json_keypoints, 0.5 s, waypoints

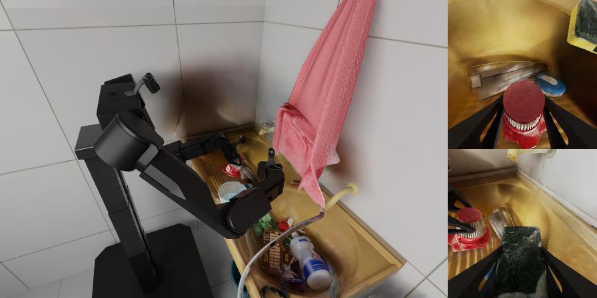R 551 -58 33, 36 80 -49, 91 -42 -2, 59. L 462 77 8, 56 -15 -82, -17 -98 7, 57. Camera 53 -731 702, 31 76 -56, 93 -38 0
{"right": {"points": [507.7, -153.2, 91.9, 515.1, -41.0, 34.3, 586.8, -74.5, 32.6]}, "left": {"points": [394.7, 95.4, 105.7, 455.2, 38.9, 10.7, 468.0, 114.7, 5.0]}}

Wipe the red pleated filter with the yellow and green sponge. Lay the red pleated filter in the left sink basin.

{"right": {"points": [570.9, -158.1, 84.6, 589.6, -52.6, 21.3, 647.6, -83.3, 21.2]}, "left": {"points": [419.9, 94.7, 63.0, 471.1, 49.8, -41.1, 477.8, 115.2, -45.2]}}
